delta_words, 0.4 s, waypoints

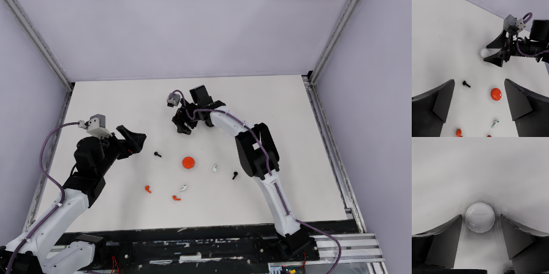R -103 892 585, -74 64 22, 28 -1 96, 66. L -248 737 423, 25 32 92, 85 -52 -5, 84. Camera 918, 0 86 50, 100 0 0

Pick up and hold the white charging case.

R down 6 near 2 tipnear 1 close 1 L right 0
